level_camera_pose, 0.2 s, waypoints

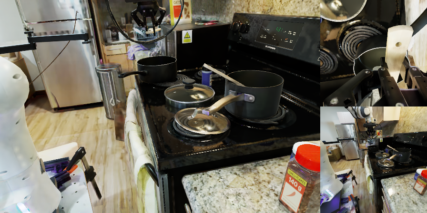R -43 98 884, 3 96 29, -100 2 5, 24. Camera 416, -3 44 90, 100 7 0
R489525471503596529400502505024

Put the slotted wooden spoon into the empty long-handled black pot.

R488525473501596527400500503000
